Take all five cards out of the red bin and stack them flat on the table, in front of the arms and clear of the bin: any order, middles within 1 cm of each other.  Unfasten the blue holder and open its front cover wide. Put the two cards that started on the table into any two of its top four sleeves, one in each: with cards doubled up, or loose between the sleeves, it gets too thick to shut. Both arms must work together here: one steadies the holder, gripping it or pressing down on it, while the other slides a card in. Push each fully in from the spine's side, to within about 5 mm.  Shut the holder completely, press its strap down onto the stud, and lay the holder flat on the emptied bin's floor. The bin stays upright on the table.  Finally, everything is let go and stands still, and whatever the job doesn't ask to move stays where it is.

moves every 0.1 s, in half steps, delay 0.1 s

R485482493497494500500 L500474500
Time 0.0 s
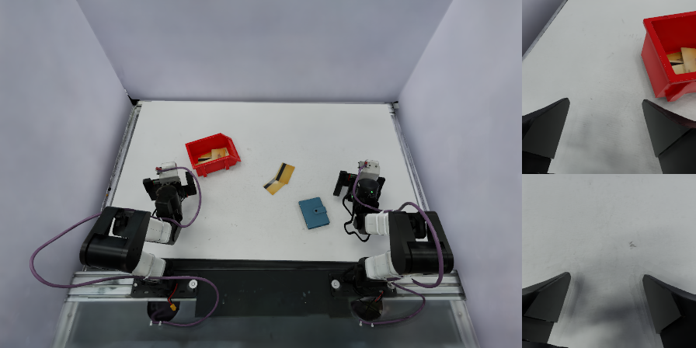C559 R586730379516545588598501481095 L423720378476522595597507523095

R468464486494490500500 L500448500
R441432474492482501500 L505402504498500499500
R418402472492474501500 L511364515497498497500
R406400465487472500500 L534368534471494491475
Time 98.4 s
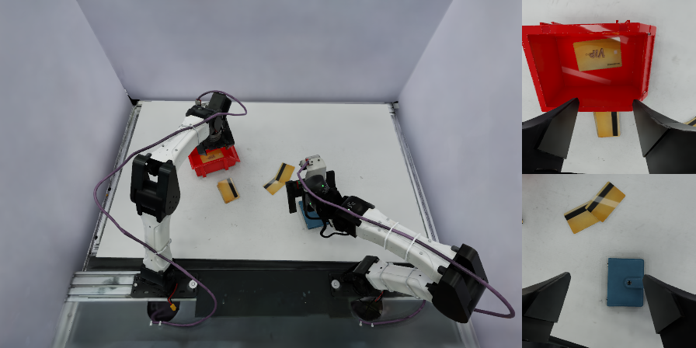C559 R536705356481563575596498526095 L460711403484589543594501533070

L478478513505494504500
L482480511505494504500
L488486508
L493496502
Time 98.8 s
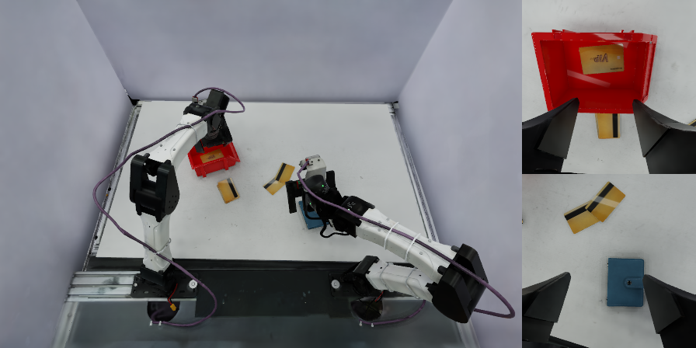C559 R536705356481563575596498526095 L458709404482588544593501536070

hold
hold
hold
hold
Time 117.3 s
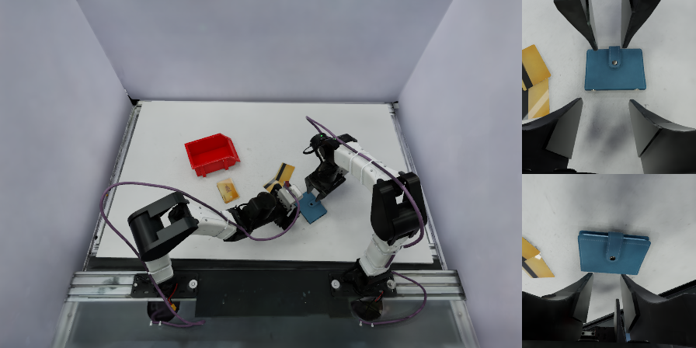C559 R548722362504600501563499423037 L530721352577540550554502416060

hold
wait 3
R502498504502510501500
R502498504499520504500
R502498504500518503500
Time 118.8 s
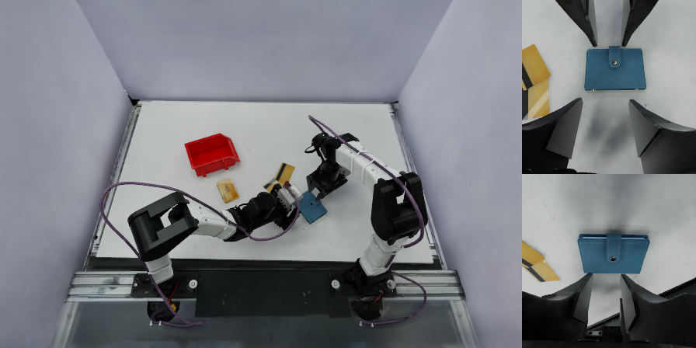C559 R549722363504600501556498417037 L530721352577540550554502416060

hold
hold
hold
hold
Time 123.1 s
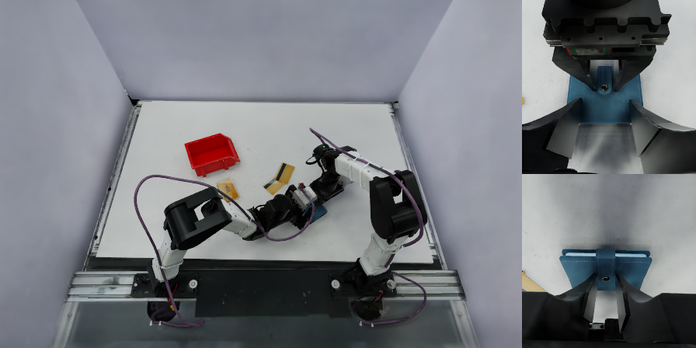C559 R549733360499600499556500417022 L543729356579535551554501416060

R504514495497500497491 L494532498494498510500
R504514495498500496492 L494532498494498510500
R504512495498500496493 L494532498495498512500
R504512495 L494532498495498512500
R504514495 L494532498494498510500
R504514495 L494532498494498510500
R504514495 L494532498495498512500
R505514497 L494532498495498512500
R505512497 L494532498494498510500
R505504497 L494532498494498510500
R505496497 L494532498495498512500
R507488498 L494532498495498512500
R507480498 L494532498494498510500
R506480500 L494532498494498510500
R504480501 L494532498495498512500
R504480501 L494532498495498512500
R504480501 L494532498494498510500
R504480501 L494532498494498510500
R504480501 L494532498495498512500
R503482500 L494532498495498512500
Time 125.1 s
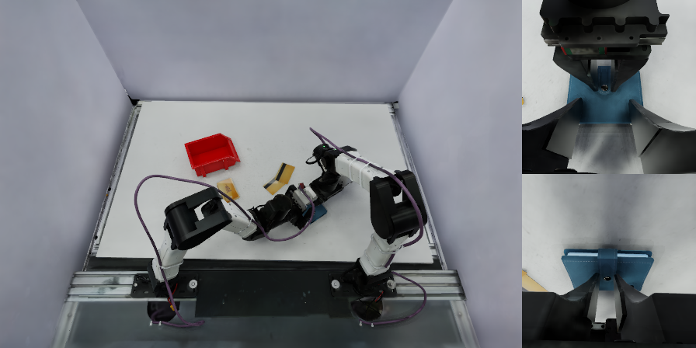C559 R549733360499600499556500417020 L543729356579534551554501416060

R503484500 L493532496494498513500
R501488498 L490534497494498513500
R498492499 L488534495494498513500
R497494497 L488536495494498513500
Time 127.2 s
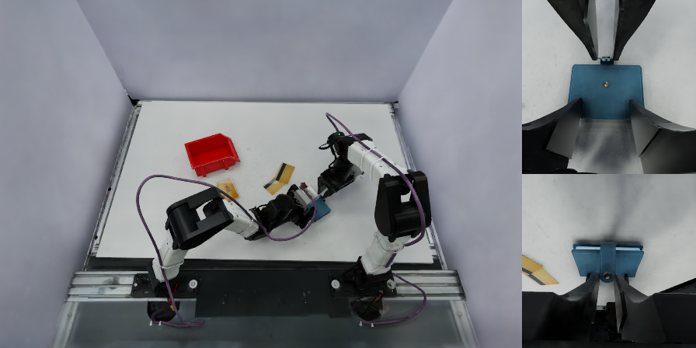C559 R557724364496600496555499416020 L545729356579534552555501416060

R538530535504496493500 L485528495494500510500
R537532534504496493500 L485526495495500509500
R525532526502496494514 L487526494495500509500
R516528521502496494500 L487528494495500509500
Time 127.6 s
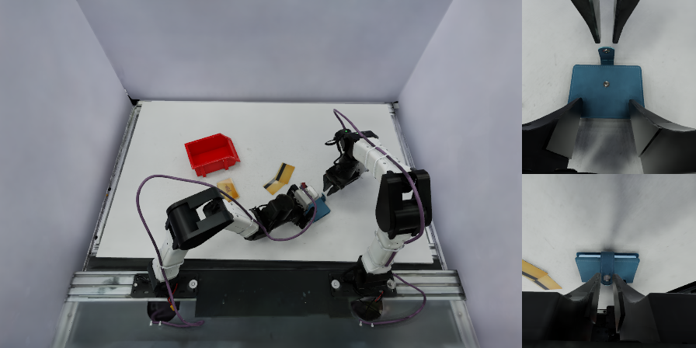C559 R561724366498600497554499416019 L544729356578535551555501416060

R509526521504496495515 L487528494495500509500
R507526519504496495506 L485528495495500509500
R507528519504496495500 L485528495495500509500
R507526519504496495500 L485526495495500509500
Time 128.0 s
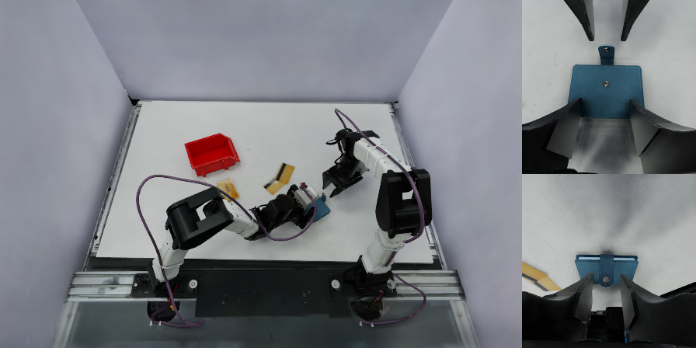C559 R562724367498600497555499416036 L544729356578535551555501416060

R506524518 L487526494495500509500
R504518514 L487528494495500509500
R503508508 L487528494495500509500
R502504501 L485526495495500509500
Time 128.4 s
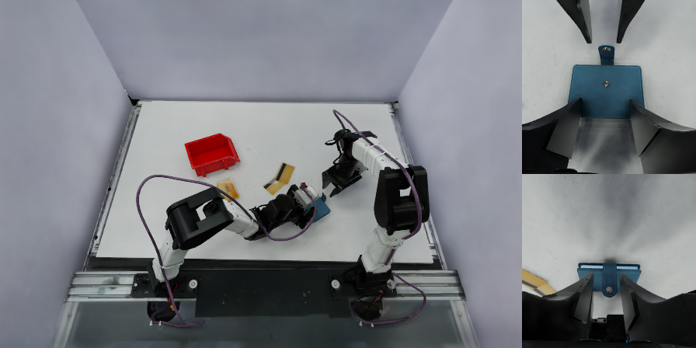C559 R563727369500600499556499417036 L544729356578534551555501416060

R501504496 L485528495495500509500
R501502493 L487528494495500509500
R501502490 L487528494495500509500
R501502490 L487526494495500509500
R499502492 L485526495495500509500
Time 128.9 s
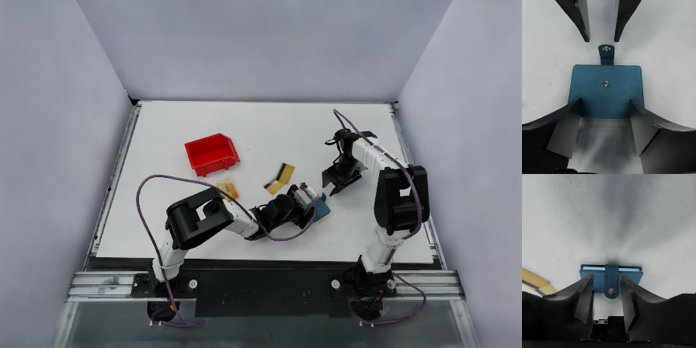C559 R563727370500600499556500417036 L544729356578534551555501416060

R500502494 L485526495495500509500
L485528495495500509500
L487528494495500509500
L487528494495500509500
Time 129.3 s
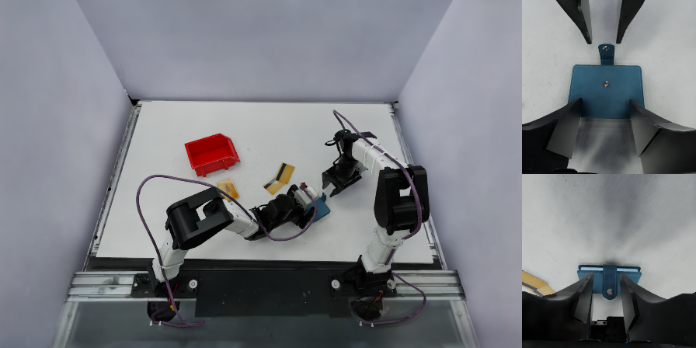C559 R563728369500600499556499417036 L544729356578534551555501416060

L487526494495500509500
L485528495495500509500
L485528495495500509500
L485528495495500509500
L487526494495500509500
L487528494495500509500
L487528494495500509500
L485528495495500509500
L485528495495500509500
L485528495495500509500
L487528494495500509500
L487528494495500509500
L487526494495500509500
L487526494495500509500
L485526495495500509500
L485526495495500509500
L485528495495500509500
L487526494495500509500
L487528494495500509500
L487526494495500509500
L485528495495500509500
L485528495495500509500
L485528495495500509500
L487528494495500509500
L487526494495500509500
L487528494495500509500
L487528494495500509500
L487526494495500509500
L485526495495500509500
L485528495495500509500
L485526495495500509500
L487528494495500509500
L487528494495500509500
L487528494495500509500
L485526495495500509500
L485526495495500509500
L485526495495500509500
L487528494495500509500
L487528494495500509500
L487528494495500509500
L487528494495500509500
L485528495495500509500
L485528495495500509500
L485528495495500509500
L487526494495500509500
L487526494495500509500
L487528494495500509500
L485528495495500509500
L485528495495500509500
L487528494495500509500
L487526494495500509500
L487528494495500509500
L485528495495500509500
L485528495495500509500
L487528494495500509500
L487528494495500509500
L487528494495500509500
L485526495495500509500
L485526495495500509500
L485528495495500509500
L487528494495500509500
L487526494495500509500
L487528494495500509500
L485528495495500509500
L485528495495500509500
L485528495495500509500
L487528494495500509500
L487528494495500509500
L487528494495500509500
L485528495495500509500
L485528495495500509500
L485528495495500509500
R495494509512472510500 L487510494495500509500
R489490517524442521500 L487492494495500509500
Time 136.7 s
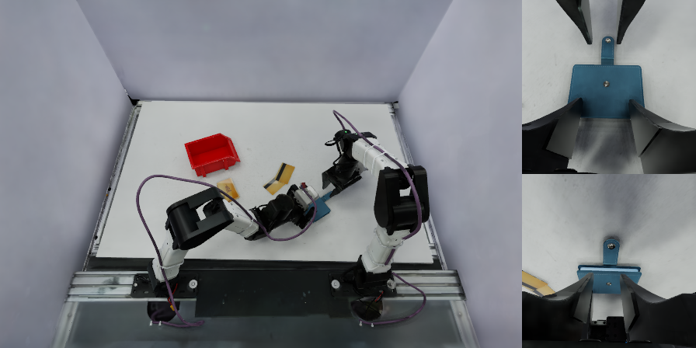C559 R563728369500600499557499418036 L544729356578534552555501416060

R485484521534416534500 L487474494495500509500
R483482530537402542500 L485458495495500509500
R478484532537394550500 L488458495498500506500
R475490529533388554500 L494460498
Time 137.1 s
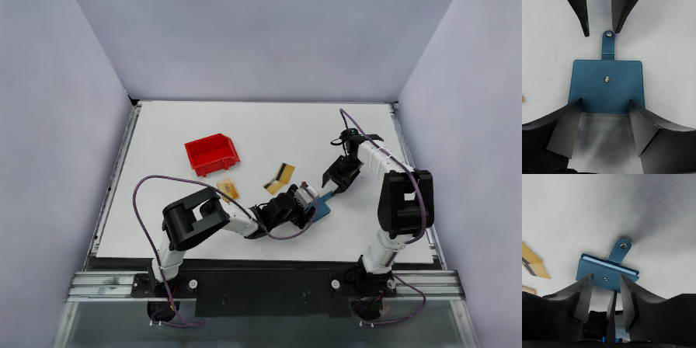C559 R562726371484598508578518440036 L543729355576540551555501416060

R469498527526386559500 L486432488504502495500
R468506528521384562500 L471402478506502492500
R466514513510384566500 L438400458506504490500
R467516496501384567500 L425392446511504481500
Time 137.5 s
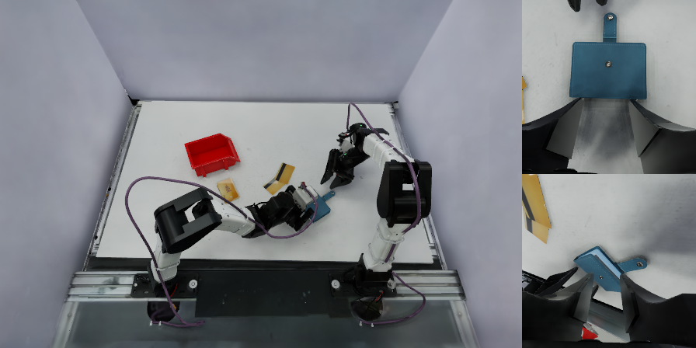C559 R559725376456590504589544486036 L537730352572549549555502416060

R469514481494396563500 L423388445516504472500
R473510469489406559500 L430392446517504467500
R477502462484424550500 L443396456519504466500
R481496463482440543500 L453400463518504463500
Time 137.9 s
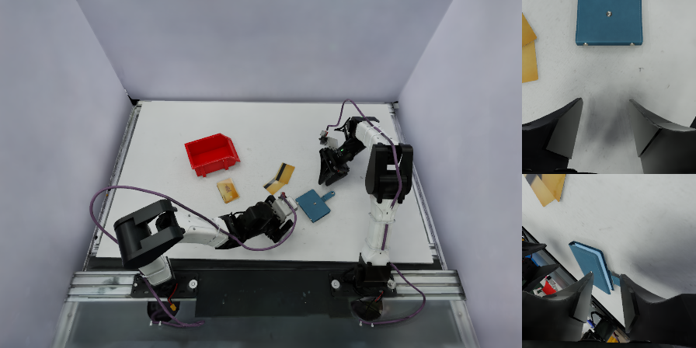C559 R557729378440577478573564525036 L519727341571553547553503415060

R482490466486460532500 L473404477518502463500
R482488469488476524500 L485410484517502465500
R484488473489486517500 L505414497517502467500
R483492483491492513500 L517418504516502469500
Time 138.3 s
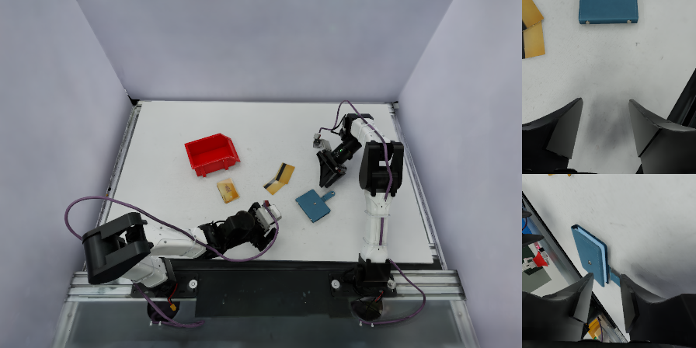C559 R556729375437569464559572535036 L510724335573550547552503415060

R483494489491496511500 L526422509515502470500
R484496491492496509500 L528424511515502470500
R485498493494498508500 L528422511516502469500
R491502492493498505500 L531420510514502468500
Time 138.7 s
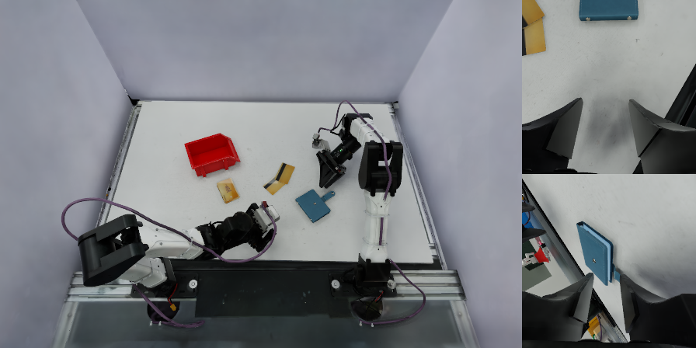C559 R555728375436567462556575536036 L509724334573551547552503415060

R497500492495500503500 L529422512516502469500
R500498494 L528434511513500472500
R501494496 L525450508511500478500
R502494494 L519466506509500484500
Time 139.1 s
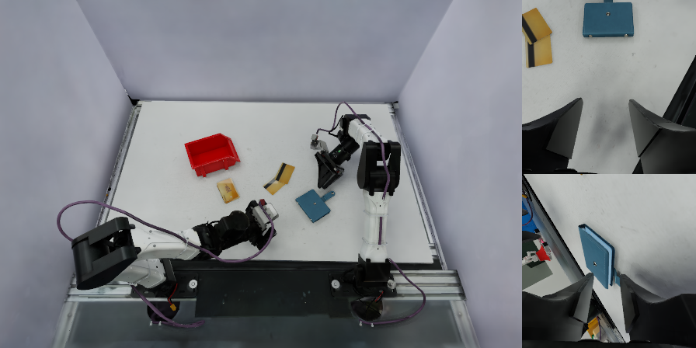C559 R554729374435565460554576535036 L510718335576543548552502415060

R502496494 L513476506505500488500
R502496494 L508482506505500491500
R502496494 L505490504
R502496494 L502496504
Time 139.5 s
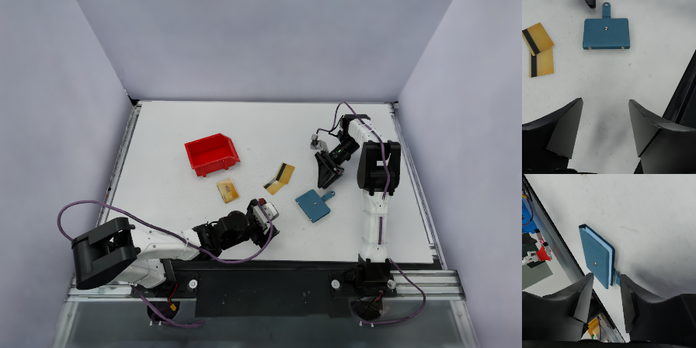C559 R554729374435565460554576535036 L512714335579537549552502415060

R502496494
R502496494
R502496494 L498506499
R502496494 L498506499
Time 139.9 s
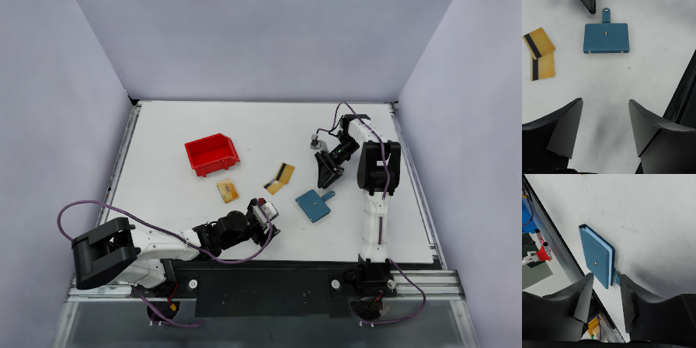C559 R554729374435565460554576535036 L513713336580536549552502415060

R502496494 L498506499
R502496494 L498506499
R502496494 L500506497
R501496493 L500506497
R500496494 L498506499
R500496494 L498504499
R501496496 L498506499
R501496496 L498506499
R495500490 L498504499
R489504485
R483506483
R478506492503498500500
R473506501510496501500
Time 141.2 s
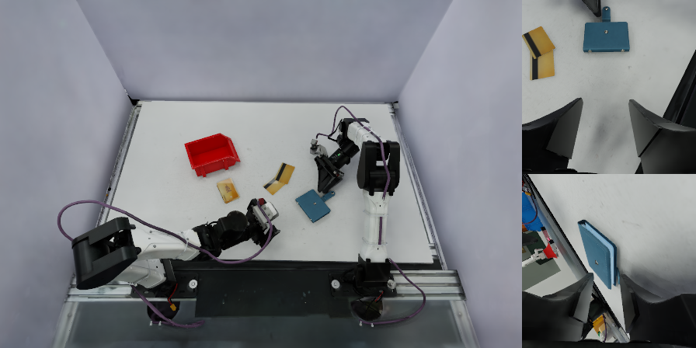C559 R554730370435562456555578529036 L513714336579536549552502415060

R469506508517496501500
R477504515519498503500
R482504524521500503500
R489506535526502504500
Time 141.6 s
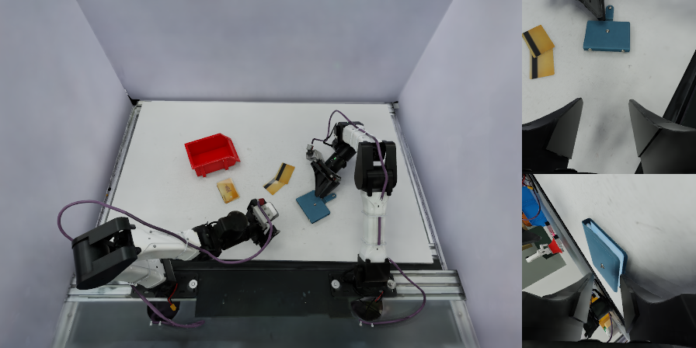C559 R551730366437560451555579526036 L512714336579537549552502415060

R490506536526502504500
R490506536526502504500
R490506536526500504500
R490508536526500504500
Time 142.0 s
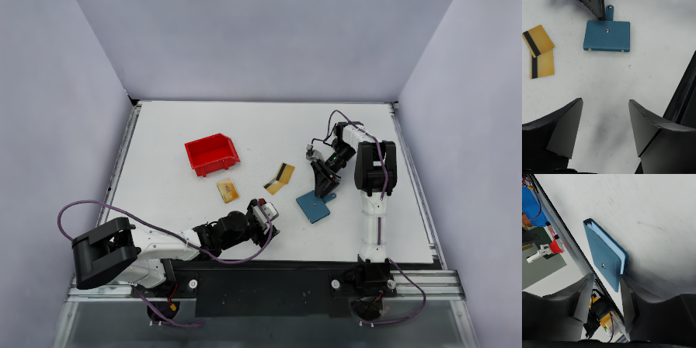C559 R551730366436560451555579526036 L512714335579537549552502415060

R491512535524500502500
R493518533521500503500
R495520527519500503500
R499518523514500502500
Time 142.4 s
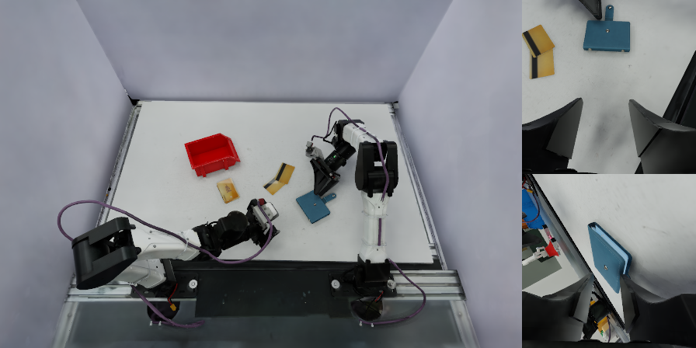C559 R550729368436562455554578530036 L512714335579537549552502415060

R499514517510500501500
R499508510506500500500
R500504506
hold
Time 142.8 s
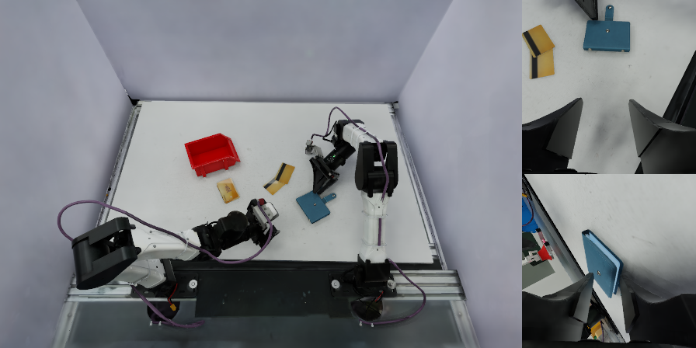C559 R550731370435564459554577534036 L512714335579537549552502415060

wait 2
R498500496498502499500
R495500490498504499500
R495500488500506500500
R491498482500508500500
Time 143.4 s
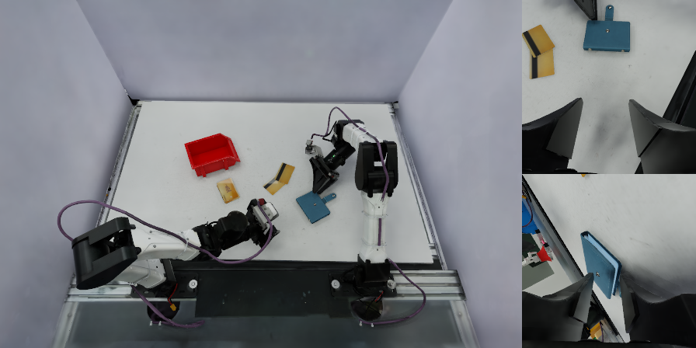C559 R550731370435564459555577534036 L512714335579537549552502415060

R490496484500510500500
R489496485500510500500
R492498491499508502500
R492500494
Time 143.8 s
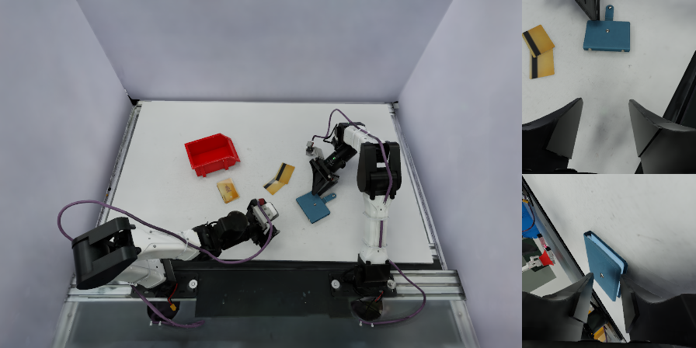C559 R549731368434565462556576532036 L512714335579537549552502415060

R489486491
R485472487
R476444479
R467422474
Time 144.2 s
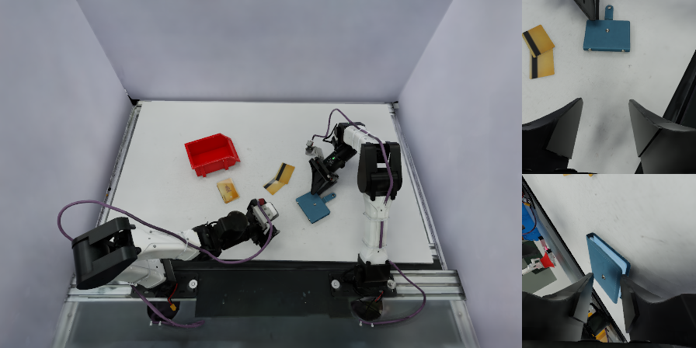C559 R548729369434565464557576533036 L512714335579537549552502415060

R453414463
R444418455492502501500
R432438447489504501500
R424458441487504500500
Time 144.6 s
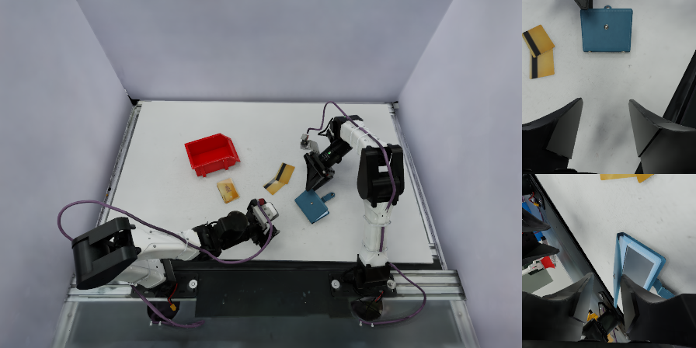C559 R540717366434566465556575536036 L512714335579537549552502415060

R422486441487506500500
R418508451492506501500
R423534461494508500500
R430554472497508503500
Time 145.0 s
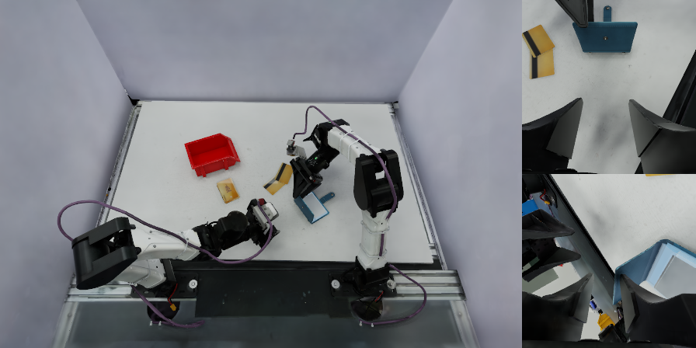C559 R528714356435565461556576533036 L512714335579537549552502415060

R445564482500508503500
R457568492503508503500
R469556502505506504500 L515498510500500500490
R476548506505506504500 L530500520500502500490
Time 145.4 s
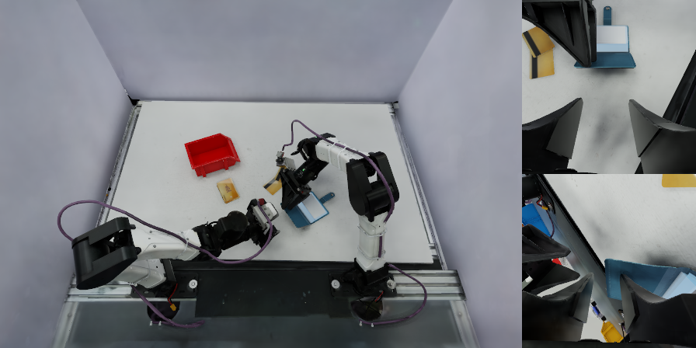C559 R520722351435565461557576531036 L512714335579537549552502415058

R485534505 L557500538500504500493
R492528501 L578500551
R515502507 L575520551501506496500
R534478516 L563540543502508494500
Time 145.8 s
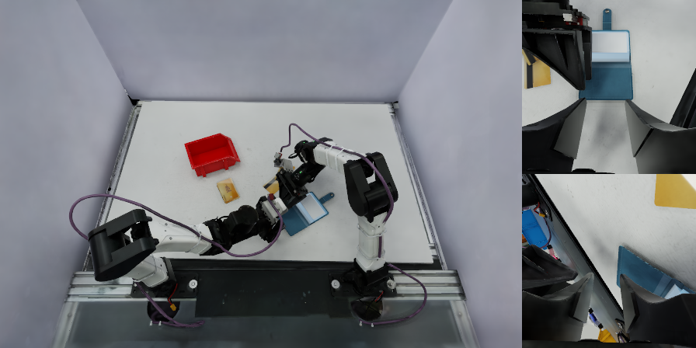C559 R518725352434566464557576533036 L520716340578539548552502414050

R550458524 L536558525502508494500
R556438527493500502500 L520564514503508497500
R539454528498490493540 L513548506504508495500
R527480531503478481540 L507530504505506491500
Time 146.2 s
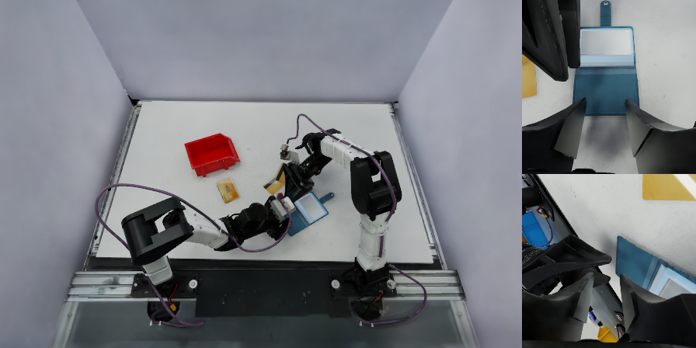C559 R524718357433566467557575534042 L525726344579541546550501413050

R517508554516464463540 L500524503505504494500
R518532571524454447521 L496528502
R520544578533448436515 L493532502
R530548578539444433505 L492534501
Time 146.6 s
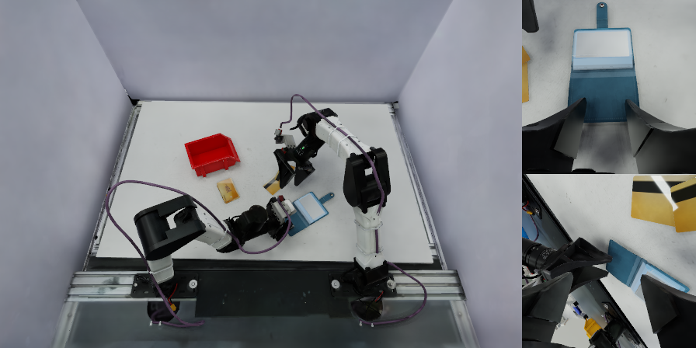C559 R523713370446578469559562551092 L527728344581537545548501412050

R541550582544444435500 L489538501
R547554587549444437500 L487538500
R549556581546450442500 L488530498
R546554576546454450500 L487522500
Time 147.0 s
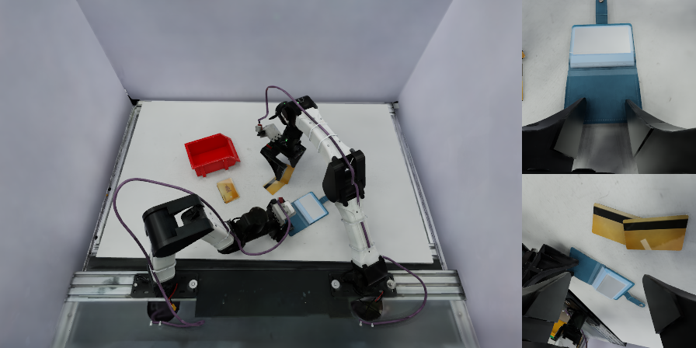C559 R522716383473595482554530578094 L527732344581537545548501412050

R541550566538462459500 L490516499
R532546564534466469500 L490518499
R525540550525478477500 L487520500
R521532537516486482500 L487520500
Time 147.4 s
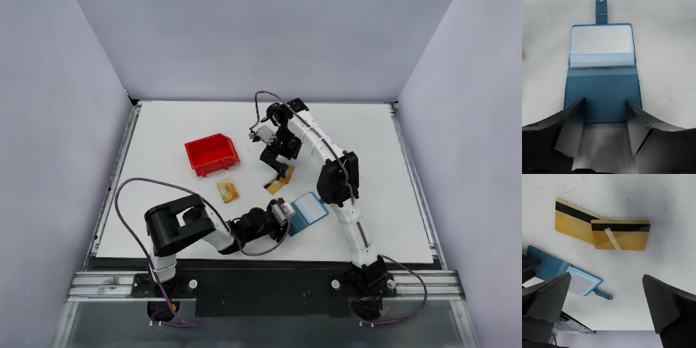C559 R525720389490599495543509590094 L527732344582536545548501412050

R516520527512492489500 L487520500
R512516520508494491500 L490514499
R511516518506494492500 L491514498
R511514515505496491500 L493514499
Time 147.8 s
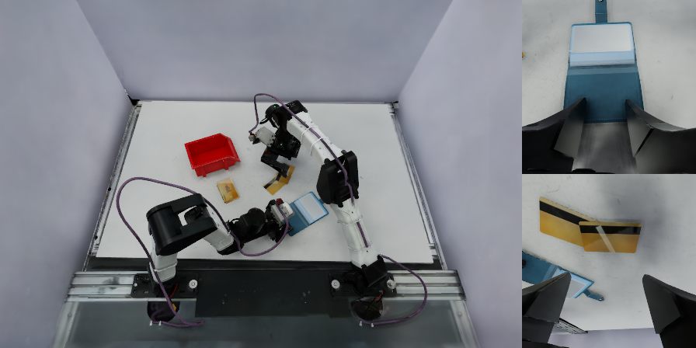C559 R526722391493600498540505592094 L526732344582535545547501412050

R508514512504496493500 L493514499
R508514506502498494500 L493514499
R503514503 L493514499
R503514500 L493512499
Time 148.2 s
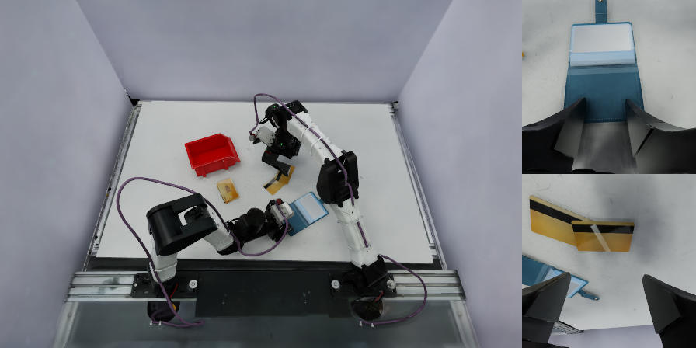C559 R527723393495600501538501592094 L526732344582535545547501412050

R498506499 L494512498
R498504499 L494512498
R500504497 L494512498
R500504497 L494512498
R500504497 L494512498
R500504497 L494512498
R500504497 L494512498
R500504497 L494512498
R500504497 L494512498
L494510498
L494510498
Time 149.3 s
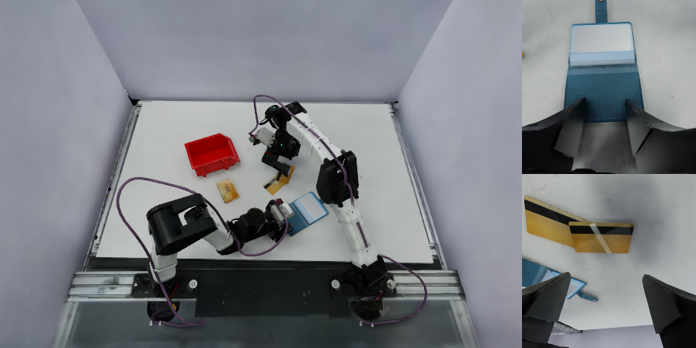C559 R528724393496600501538501593094 L526732344582535545547501412050

L494510498
L496510499
L494516498
L493520496
L493520496
L493520496
L493518496
